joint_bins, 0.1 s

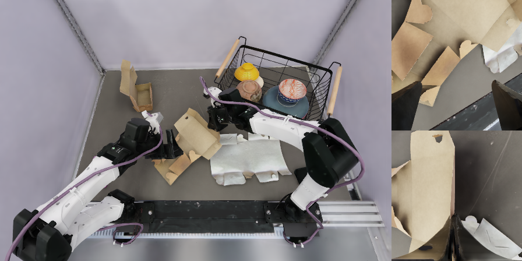R joints 36 98 62 -8 -13 6, 328 -9 109, 42 61 -68, 64 -72 -25, 2. L joints -26 54 34 -26 16 -29, 202 139 131, 48 -54 -70, -21 -84 50, 90. Camera -109 19 850, 48 3 -87, 0 -100 -4

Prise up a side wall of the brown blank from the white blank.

128 138 141 123 123 123 0 128 128 128 128 128 128 252
